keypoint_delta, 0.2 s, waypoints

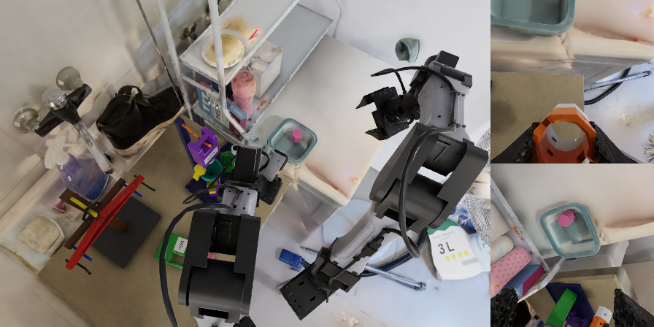R 304 697 417, -32 89 31, 37 42 -83, 65. L 76 829 298, 46 79 40, 80 -18 -57, 32. Camera 987, 0 92 39, 100 0 0

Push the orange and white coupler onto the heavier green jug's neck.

R479513480467498475457487456 L484481475502472540554467499
